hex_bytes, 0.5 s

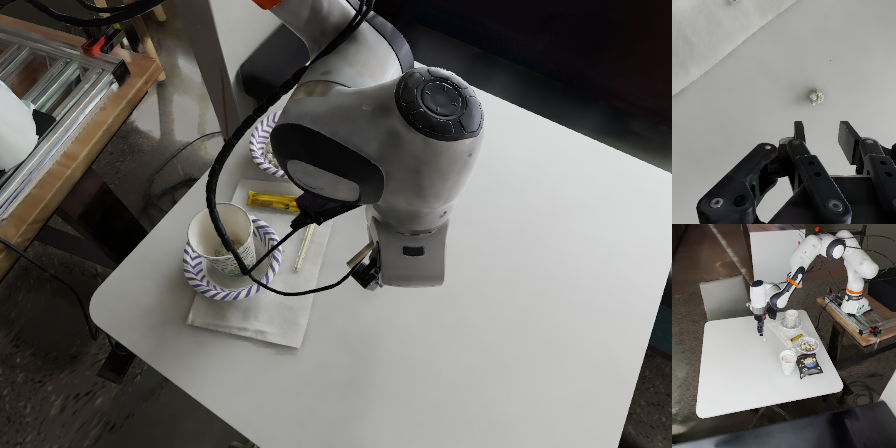R 80 585 224, 0 100 -1, 72 0 69, 36. Camera 653, 1 89 46, 100 -1 0

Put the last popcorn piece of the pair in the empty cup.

7FB805802800800800979
